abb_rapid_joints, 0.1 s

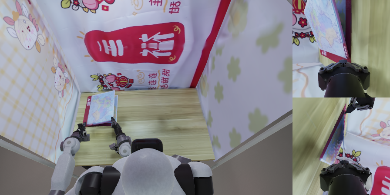R joints -42 89 -42 86 -97 -41 -29, 490 241 70, 90 42 -15, 0 35 94, 2. L joints 87 -44 -43 -104 43 4 28, 485 451 7, 80 2 -61, -61 -1 -80, 0. Camera -85 5 1203, 55 -2 -84, -4 -100 0
T_ROB_R: MoveAbsJ [-42.3,89.2,-41.8,86.1,-96.9,-40.6,-29.4], vmax, fine, tool0;
T_ROB_R: g_MoveTo 1.8;
T_ROB_L: MoveAbsJ [87.2,-44.4,-42.7,-103.7,43.5,3.5,27.5], vmax, fine, tool0;
T_ROB_L: g_MoveTo 0.0;

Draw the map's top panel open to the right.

T_ROB_R: MoveAbsJ [-42.2,89.4,-41.4,86.3,-97.0,-40.8,-29.5], vmax, fine, tool0;
T_ROB_R: g_MoveTo 0.0;
T_ROB_L: MoveAbsJ [87.3,-44.4,-42.5,-103.5,43.6,3.5,27.7], vmax, fine, tool0;
